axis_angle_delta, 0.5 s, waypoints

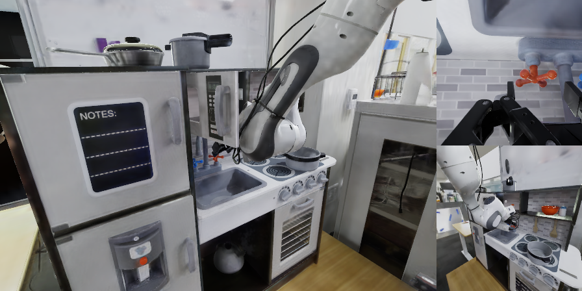R 767 -68 83, 75 9 -66, -10 99 3, 59. Camera 157 332 342, 80 -51 -30, -55 -84 -4

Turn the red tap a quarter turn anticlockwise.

position: 1.4 0.0 -2.0; rotation: -0.80 0.51 0.31 1.9; gripper: 5.9
